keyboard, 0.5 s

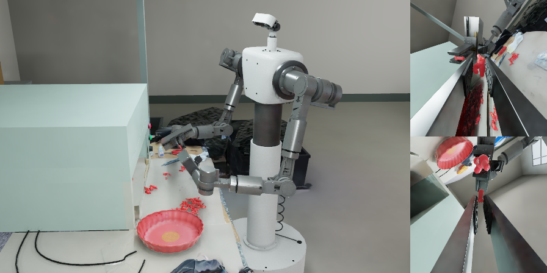R -119 653 1682, 10 -8 -99, 88 -47 12, 8. L -88 697 1645, -29 -4 96, 51 84 19, 18. Camera 878, 0 34 94, 100 0 0

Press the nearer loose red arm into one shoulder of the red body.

R> d3 f4 s1 x8 L> x18
